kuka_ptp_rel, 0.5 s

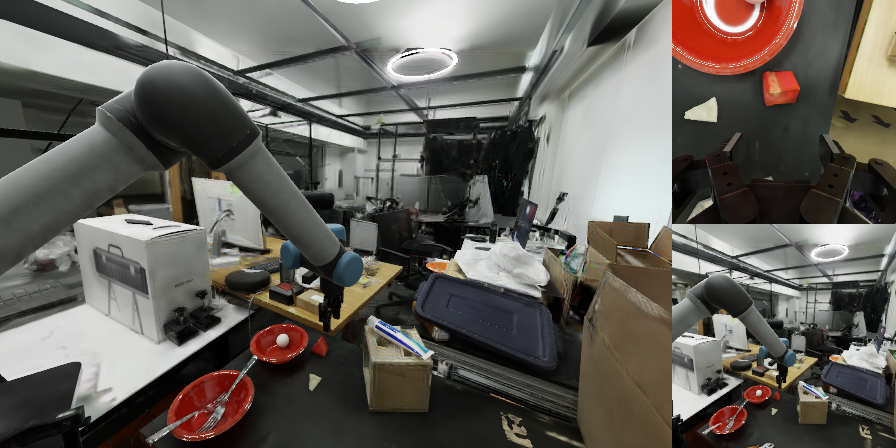R joints -179 -39 87 -138 -90 -115, 695 144 113, 1 0 -100, 90 43 1, 66. Camera 237 -381 556, 65 73 -19, 75 -66 2

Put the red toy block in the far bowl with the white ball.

PTP_REL {A1 0.17, A2 0.21, A3 0.08, A4 -0.31, A5 0.03, A6 0.03}
GRIP(66.2)
